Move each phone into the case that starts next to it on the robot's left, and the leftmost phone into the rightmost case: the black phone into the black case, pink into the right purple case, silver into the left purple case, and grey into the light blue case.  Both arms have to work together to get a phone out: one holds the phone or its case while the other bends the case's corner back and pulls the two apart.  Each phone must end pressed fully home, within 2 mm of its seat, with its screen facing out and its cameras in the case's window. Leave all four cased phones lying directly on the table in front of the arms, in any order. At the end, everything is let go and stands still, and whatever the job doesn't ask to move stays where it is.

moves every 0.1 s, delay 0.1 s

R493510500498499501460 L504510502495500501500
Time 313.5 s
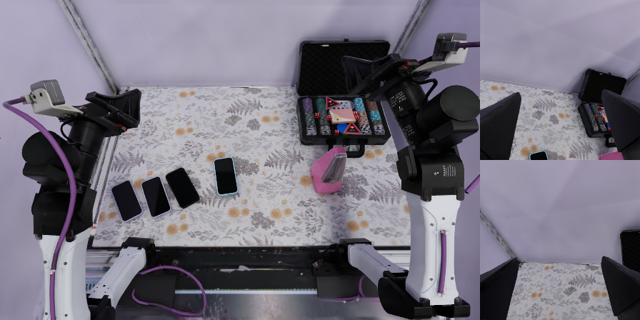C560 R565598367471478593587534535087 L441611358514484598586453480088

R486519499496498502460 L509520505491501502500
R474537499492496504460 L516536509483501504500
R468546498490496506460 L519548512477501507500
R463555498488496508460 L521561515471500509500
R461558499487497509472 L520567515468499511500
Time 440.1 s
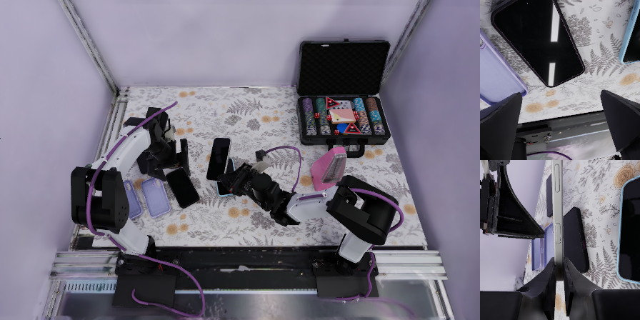C560 R486708358434521572551584521008 L452717362522597510597477510086

L567454520519523481500
L561456521519521482500
L551461520517518483500
L544466518515516485500
L537473515513513488500
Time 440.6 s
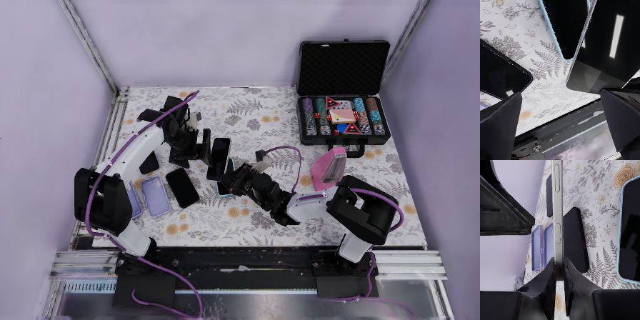C560 R486708358434521572551584521008 L472705367541590517591461484086

L534476514512512489500
L527481513510510491500
L522483512509509492500
L518486512508507493500
L517487511507507494500
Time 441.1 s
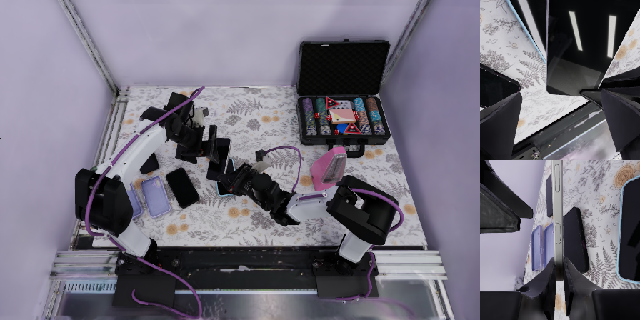C560 R486708358434521572551584521008 L477703368545587518588458478086

L516487511507507494500
L516488511507507494500
L514489509507506495500
L510493506505504496500
L505496503502502498500
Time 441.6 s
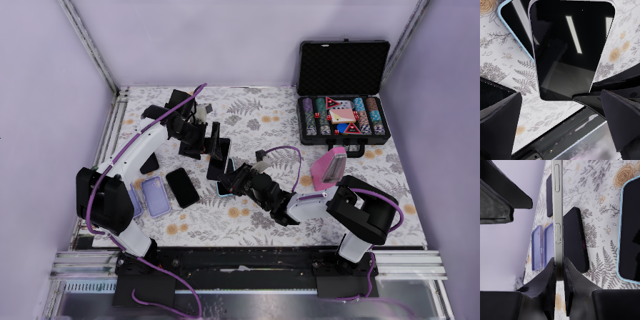C560 R486708358434521572551584521008 L480700370550584521585456471086

L501498502
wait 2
L498502499
L498502499
L498502499
L498502499
L498502499
L498501499
L499501499
L503507501
L508513504499501502500
L510515505
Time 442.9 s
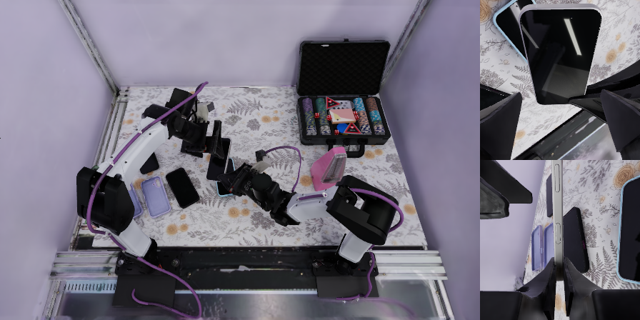C560 R486708358434521572551584521008 L481700371552583521584455470086

L511515505
L508509505
L505504505
L504506504
L505509503
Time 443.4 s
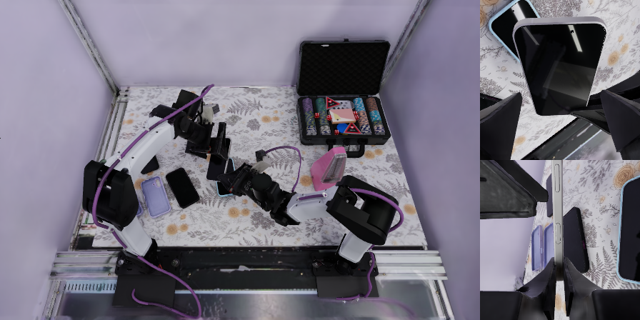C560 R486708358434521572551584521008 L484703372552584519584455468086

L506512502
L506514502
L504513501
L502512499
L500510498499498502500
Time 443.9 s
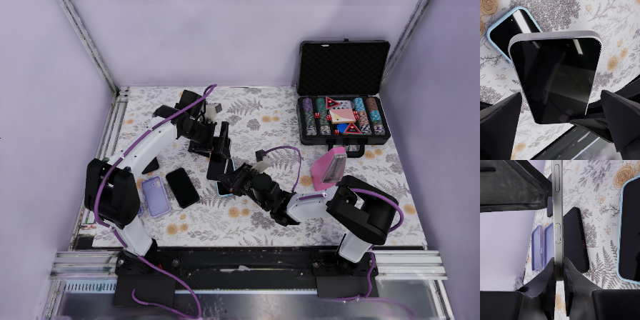C560 R486708358434521572551584521008 L486704374552583520583455467086

L499510497499499503500
L499510496498499503500
L499510496498499503500
L499509496
L499507497
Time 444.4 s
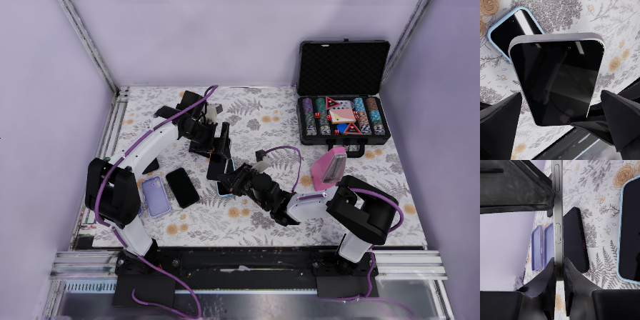C560 R486708358434521572551584521008 L486706373551584520584456468086

L499503499
hold
hold
hold
hold
L501499500500500499460
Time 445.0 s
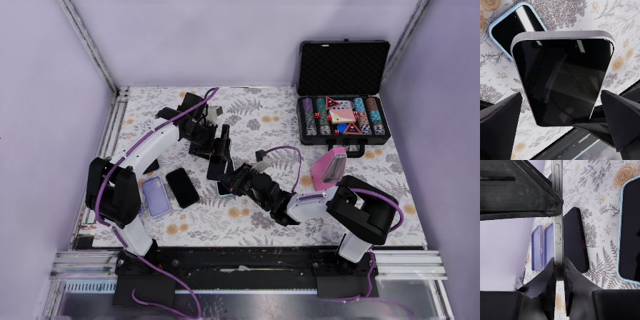C560 R486708358434521572551584521008 L486707373550585519585457469086

L501499500500500499460
L500499500500500499460
L500500500501500500460
L500499500501500500460
L500499500501500500460
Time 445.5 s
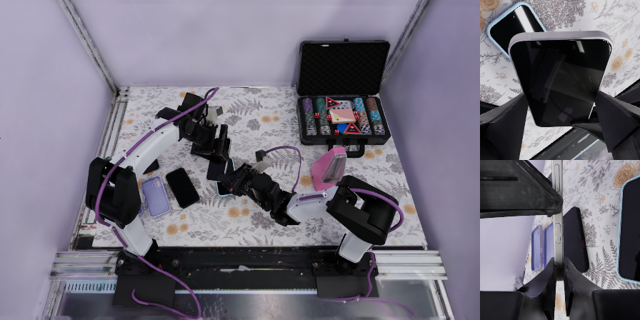C560 R487708358434522572551584521008 L486707373550584519585457469072

L499499501
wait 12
R499499501500500501515
R499499501500501501515
R499499501500500500514
L502496500
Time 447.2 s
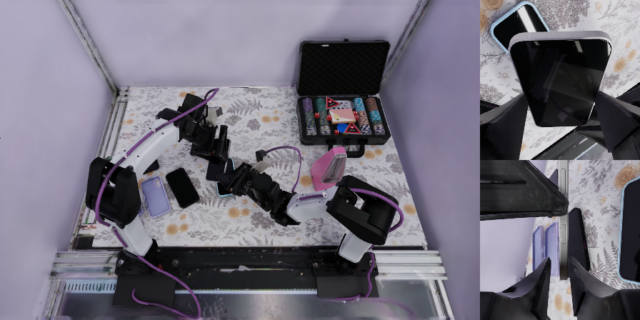C560 R486707359434520573550584522021 L485708373549585520586458470072

R500503500 L503495500
R500504499 L503495500
R500503499 L503495500
R505502494 L503495500
R510500488 L503495500
R516499482 L503495500
R520500478 L502496501
